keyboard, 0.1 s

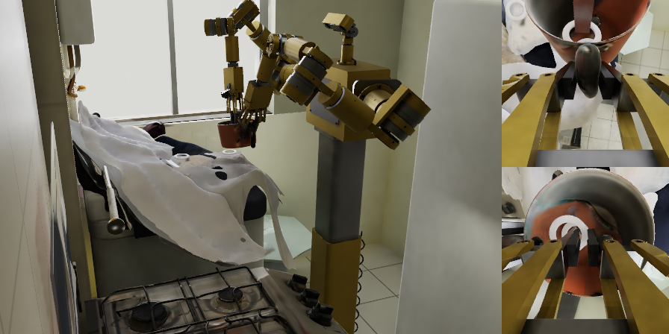R -55 520 1846, 5 98 -21, -48 21 85, 10. L -11 521 1780, -22 90 39, 87 -1 50, 25. Camera 854, 0 34 94, 100 0 0

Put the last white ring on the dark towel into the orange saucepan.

R> a2 f1 w1 x10 L> d2 x25
